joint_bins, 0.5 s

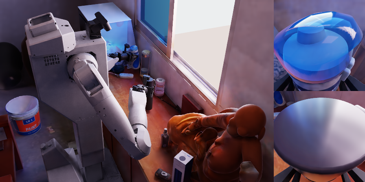R joints -26 -43 64 126 -56 -32 -30, 449 55 180, 63 60 -50, 69 -72 0, 64. L joints -6 17 31 -95 19 19 14, 568 614 158, 95 24 -18, 26 -96 7, 70. Camera -228 -1433 1293, 31 77 -56, 93 -37 0

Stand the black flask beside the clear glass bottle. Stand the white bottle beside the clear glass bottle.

108 177 139 89 131 116 130 164 132 127 124 145 124 112 127 177
